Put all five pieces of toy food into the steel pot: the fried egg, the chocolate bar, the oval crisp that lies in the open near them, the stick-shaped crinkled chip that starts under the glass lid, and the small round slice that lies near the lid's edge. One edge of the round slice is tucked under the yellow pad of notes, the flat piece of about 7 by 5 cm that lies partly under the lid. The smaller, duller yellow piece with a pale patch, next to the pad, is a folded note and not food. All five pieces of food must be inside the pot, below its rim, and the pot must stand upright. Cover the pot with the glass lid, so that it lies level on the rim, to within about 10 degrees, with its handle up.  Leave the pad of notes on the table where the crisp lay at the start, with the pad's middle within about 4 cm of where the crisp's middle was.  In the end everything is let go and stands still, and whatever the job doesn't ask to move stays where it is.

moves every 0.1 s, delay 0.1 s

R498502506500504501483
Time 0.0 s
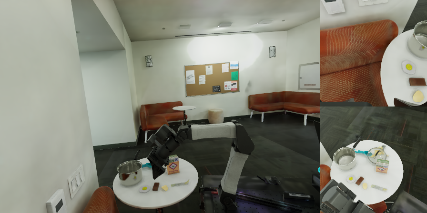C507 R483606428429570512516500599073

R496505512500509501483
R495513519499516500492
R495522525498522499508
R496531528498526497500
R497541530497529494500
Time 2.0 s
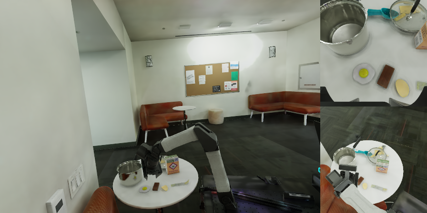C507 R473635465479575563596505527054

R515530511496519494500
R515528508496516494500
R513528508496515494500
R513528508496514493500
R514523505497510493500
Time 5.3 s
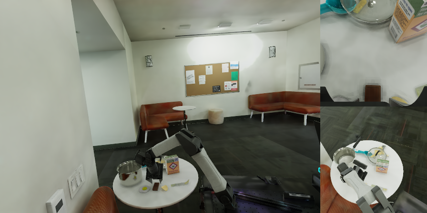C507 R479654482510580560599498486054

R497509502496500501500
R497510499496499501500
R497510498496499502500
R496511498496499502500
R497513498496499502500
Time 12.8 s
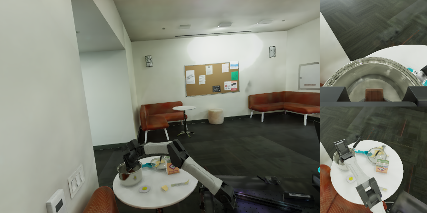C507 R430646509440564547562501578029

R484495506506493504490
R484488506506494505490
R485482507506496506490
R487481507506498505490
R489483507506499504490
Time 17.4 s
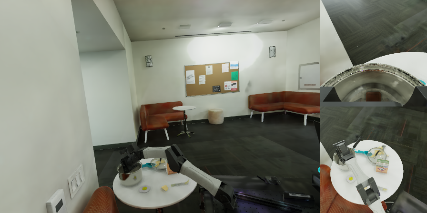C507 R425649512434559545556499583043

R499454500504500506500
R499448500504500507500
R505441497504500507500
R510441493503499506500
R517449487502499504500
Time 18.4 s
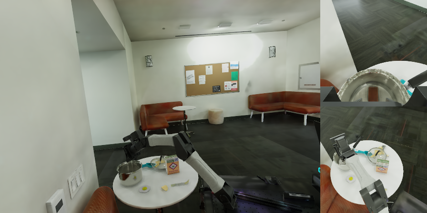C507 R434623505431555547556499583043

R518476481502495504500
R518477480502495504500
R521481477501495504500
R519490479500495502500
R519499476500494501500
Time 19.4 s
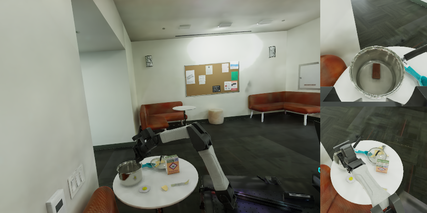C507 R453620490430558542551498586043

R510518474500493501500
R510519475501493503500
R510516478501494503500
R510518479500494503500
R509519479501494503500
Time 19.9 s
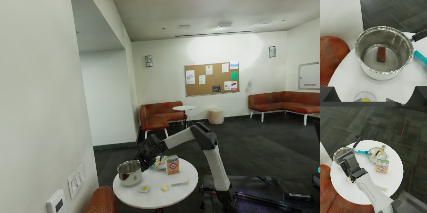C507 R461630481431562538547498588043

R510518479501494503500
R510523479500494502500
R506522482500495502500
R505522485500495502500
R503519486500495502500
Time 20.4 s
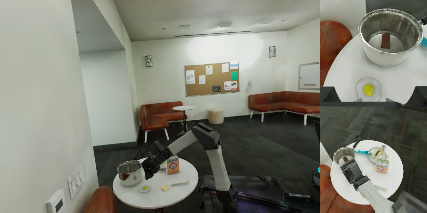C507 R468642475432565535544498590043

R501514488500495503500
R500512490500496503500
R499511491500496503500
R499511492500497502500
R499512492499497501500
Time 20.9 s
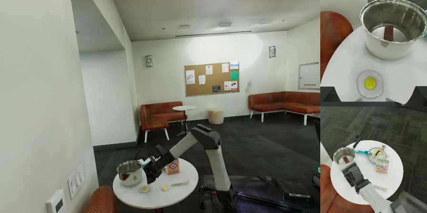C507 R469646474432565534543498590043

R499514492499497501500
R501517491498497500500
R502520490498497500500
R502519490498497499500
R501517491498497499500
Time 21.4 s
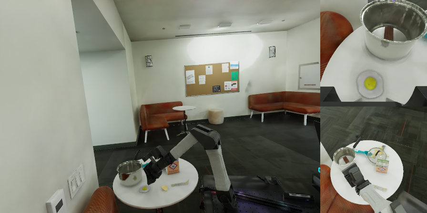C507 R469646473431564534543498590043

R500515492498497499500
R500515492498497499500
R500515492498497499500
R500515492498497499500
R500514492498497499500
R501512494498498499500
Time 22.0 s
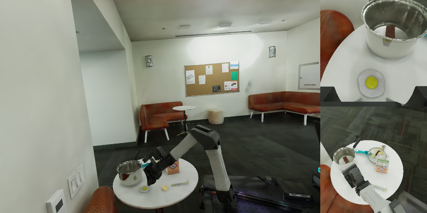C507 R469648472431564533542499591043

R500506497
hold
R499498501
R500498501
hold
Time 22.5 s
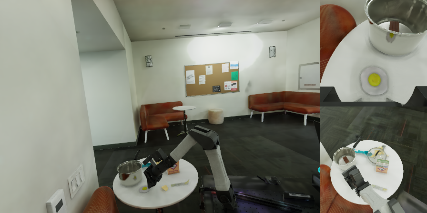C507 R469651471430565531541500591043

hold
R493496508501499501531
R486493515502497502531
R478494519502494502519
R471494520502491502500
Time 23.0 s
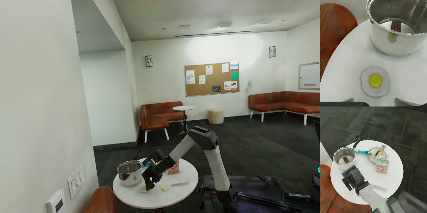C507 R467652472429565529537500593075

R474495519502491501500
R479499515501492500500
R489501509500494498500
R494503506499496497500
R497505505499497497500
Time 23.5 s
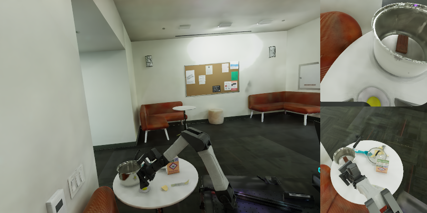C507 R458651476425562523528498596075

R500507505498498497500
R503508504498499497500
R505507503498500497500
R505505503498501497500
R505506503498501497500
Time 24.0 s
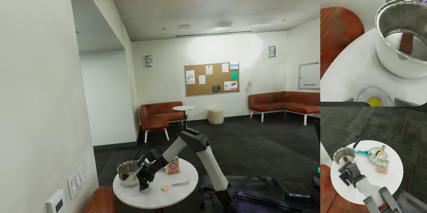C507 R457654476425563521525498597075

R505508502498501497500
R505509501498501497500
R504508501498501497500
R504507500498501497500
R504506500499500497500
R504505500
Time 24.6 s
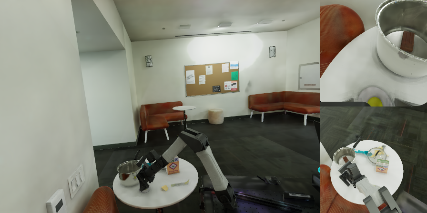C507 R457655476426564520525499597075

R504505500
R504505501498501498500
R504505501498501498500
R504505500498501498500
R503504500
R503503500
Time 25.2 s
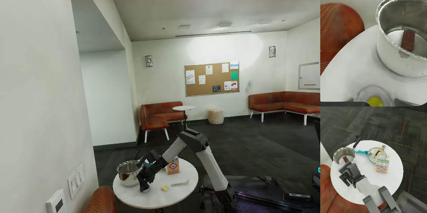C507 R458656476426565520525499597075

R502501501
hold
hold
R499498501
R499498501
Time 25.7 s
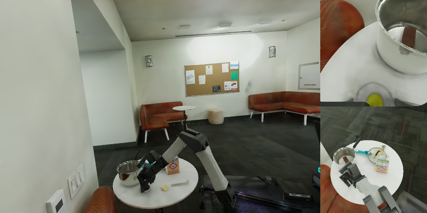C507 R459657476427566519525499597075

R498498501
R498498501
R498498501
R498498501
R499500501
R499502502500500500500
R500504501
R500505501500500499500
R500505500
R500506500499500499500
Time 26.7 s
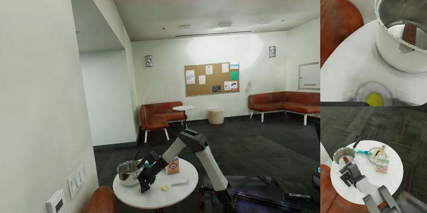C507 R459658476428567519525500597075

R500505500
R500505500
R501505499
R501505499
R501505499
R501505499
R502505499
R502505498
R502505498
R502505499
R502504499
R502504499
R502504498
R502504499500500499477
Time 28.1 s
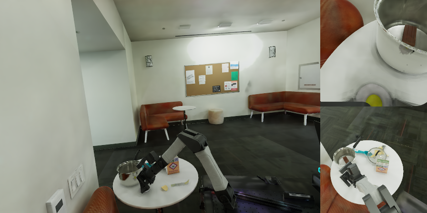C507 R458658476428567519525500597075

R502504499500500499477
R502504496499500499488
R502504496499500498490
R502504497499500498490
R503504498499500498490
R503504498
R503504498
R503504498
R503504498
R503504498
R503504498
R503504498
R503504498
R503504498
R503504499
R503504499
R503504499
R503504498
R500487500502500502490
R498470501504500505490
R497461502505500507490
R496452503506500508490
R493428501507500511490
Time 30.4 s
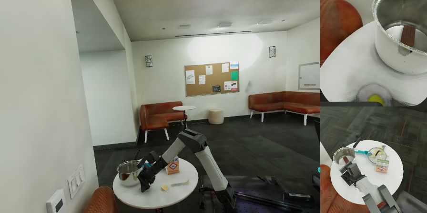C507 R459658477428567519526500597062

R491429502508500512490
R486410502509501515490
R485421503509501514490
R486413503508502513490
R488425505508502512490
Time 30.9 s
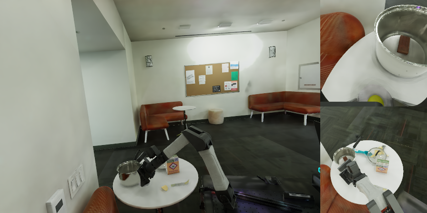C507 R458647475426564520526499597062

R491415506507505513490
R493425506507504512490
R486429514506507510490
R479433521506508509490
R474444532505510508490
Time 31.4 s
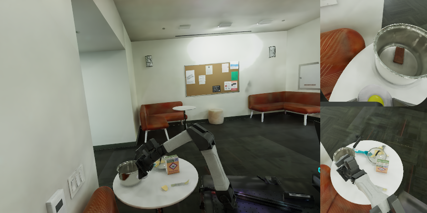C507 R456634477424561523529500596062

R472463538504511506490
R482482531502509502490
R484488529501509501490
R483480533502509502490
R476469540504510505490
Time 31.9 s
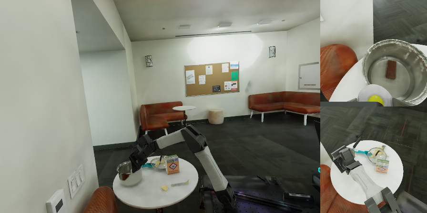C507 R445631486426561528536501593062

R474465542506510507490
R477469538505510506490
R480476535504509505490
R480485533504509504490
R481491532504509504490
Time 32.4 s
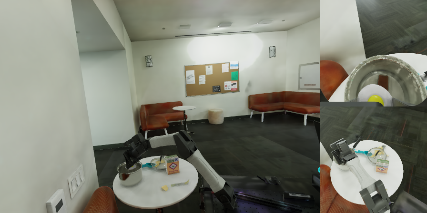C507 R433631500428560535544501590062

R481499528504509504490
R480504523504509504490
R480503519504508505490
R483501517505507505490
R487495516505506505490
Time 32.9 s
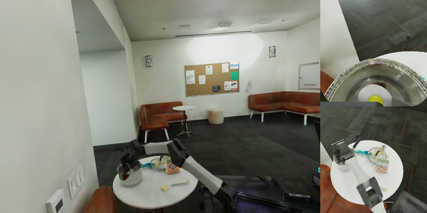C507 R428645507432562539551501586062

R488488515506505506490
R488486513506504506490
R489484512506504506490
R488476511506503507490
R488471511507503508490
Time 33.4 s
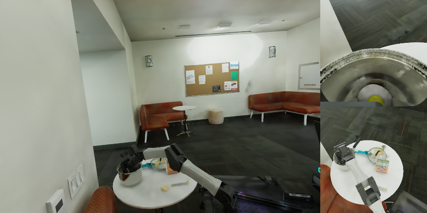C507 R427654509435564541554500584062

R489473510506502508490
R490475510506502507490
R489478511506502507490
R489481511506502507490
R490483511505502506490
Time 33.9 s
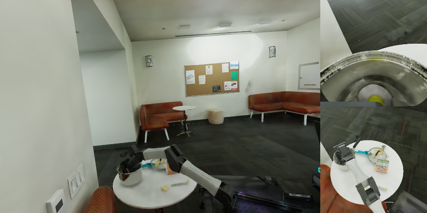C507 R426655510435563542554500584062

R491483510505502506490
R492483509505502506490
R493483507505502505490
R493483507504502505490
R494483508504502505490
R494483508505502505490
R494483507504502505490
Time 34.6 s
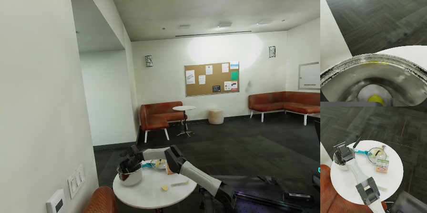C507 R425655510434562542554500584062

R494484506504502505490
R495485505503501504490
R496487503503500503490
R498490501
R498491501
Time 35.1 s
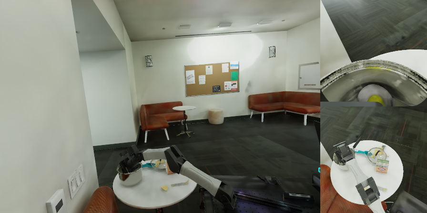C507 R424653512433559545556500583062

R499493500
R500494499
R500494499
R501494499
R500495499
R500495499
R500495499
R500495499
R500495499
R500495499
R500495499
R501496499
R500495499500500500514
R500496500500500500513
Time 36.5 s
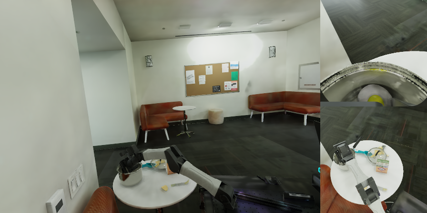C507 R424652512433558546556500583063

R500496500500500500511
R500496500
R500496500
R500496500
R499497500
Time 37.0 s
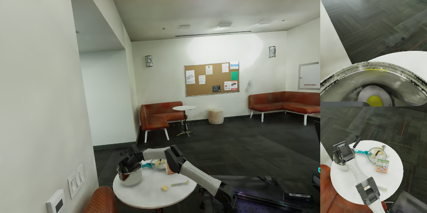C507 R424652512433558546556500583075

R499498500
hold
R501504500
R501506499
R500483500502500502500
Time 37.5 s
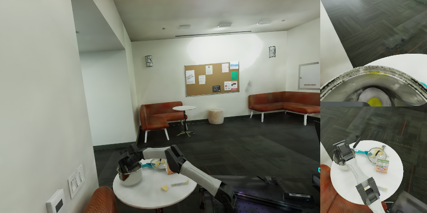C507 R423650513432557546556500583075

R499460501504500505500
R498452501504500507500
R498449501505500507500
R504448497504501507500
R509450492503501505500
R517457487502503503500
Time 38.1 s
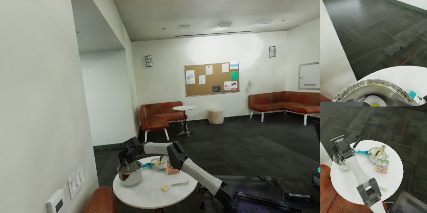C507 R424633512429551548556500583075

R519463485502504503500
R523474484501505503500
R523481484500506503500
R526486484500507504500
R527487484500508505500
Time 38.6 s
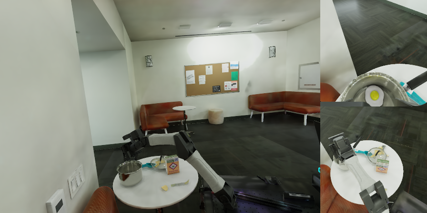C507 R434619504431551551558498581075

R529490483500509505500
R529490483500509506500
R530496483500510506500
R531503482499510505500
R531510483499510505500
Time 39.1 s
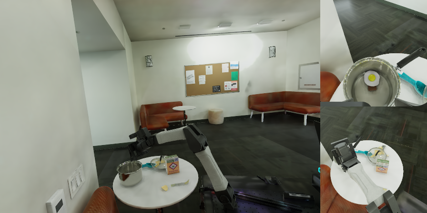C507 R448616495435551556564498577075

R530515483499510505500
R520512490499508505500
R519513491500508505500
R521514490500509505500
R521515489500508505500
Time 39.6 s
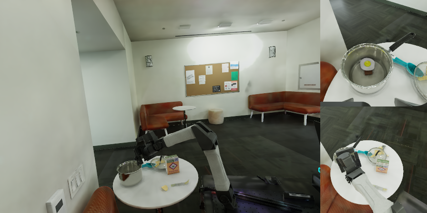C507 R460620487440553560570498571075

R522517488499508505500
R523517488500508506500
R522518489500508505500
R524519487500508505500
R524519486500509505500
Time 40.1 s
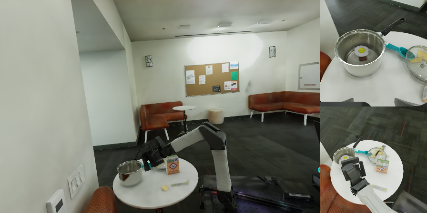C507 R472627480445553564575498567075

R525520486499508505500
R527520486499509505500
R528521486499509505500
R529521485500509505500
R526525485499509504500
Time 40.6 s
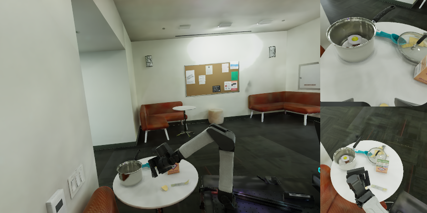C507 R485635472450554567579498561075

R522526488499508503500
R518526491498508503500
R515523493499507503500
R512518495499506503500
R507512498500505504500
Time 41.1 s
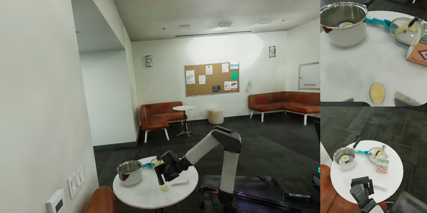C507 R494643467455556569583497556075

R504511499500504504500
R503512499499504503500
R503514498499503502500
R504516498499503502500
R505518498499503501500
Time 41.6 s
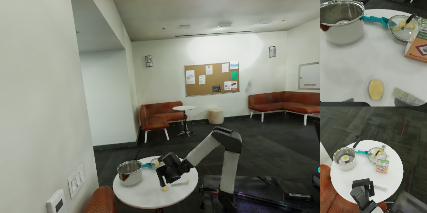C507 R494644466456555570584497555075

R506520498498503501500
R504519499498503501500
R503517499498503501500
R503516499498503500500
R503516499
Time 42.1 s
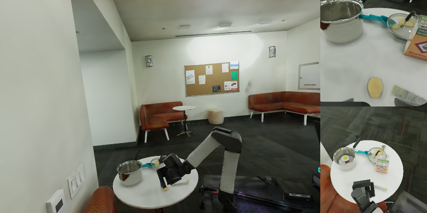C507 R495646466456555571584498554075

R503516499
R503516499
R503517499
R503514499
R502508499
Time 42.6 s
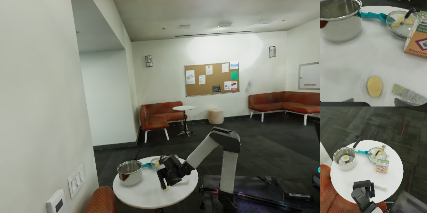C507 R496649466457557571585498553075

hold
R498498501
hold
hold
hold
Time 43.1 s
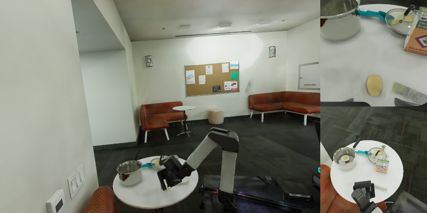C507 R496650466458556571585499552075

R501501499
R501502499
R501502499
R501501500
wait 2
R496498508500500500487
R491496517499501501487
R487498523497501500500
R481496527496500501505
R479497524496498500500
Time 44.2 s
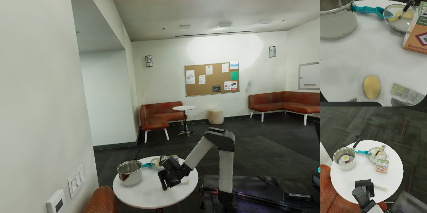C507 R495652469461559571587498550063

R482502518495496499500
R488506512495495497500
R492507508495495497500
R494505505496496497500
R494504503497496498500
